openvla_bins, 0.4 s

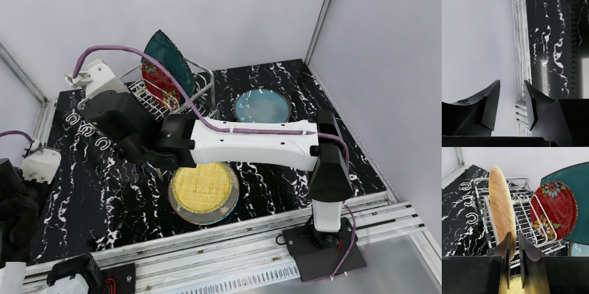R -213 -89 551, -47 -60 64, 82 -57 7, 6. L -461 116 549, -57 -20 80, 74 31 60, 35. Camera 716, 0 -57 -82

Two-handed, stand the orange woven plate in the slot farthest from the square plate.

122 127 119 127 118 133 94 128 128 128 128 128 128 104
